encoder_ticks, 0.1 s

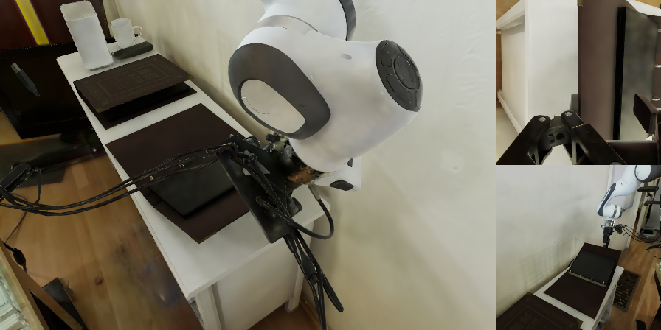R joints -23 47 -25 -98 41 108 -63, 443 -317 140, -5 54 -84, 11 84 53, 59. Camera 182 -589 570, 50 52 -69, 70 -72 -3
1790,2582,1765,934,2513,3280,1332,59

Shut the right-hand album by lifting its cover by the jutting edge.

1925,2407,1723,749,2432,3377,1443,58
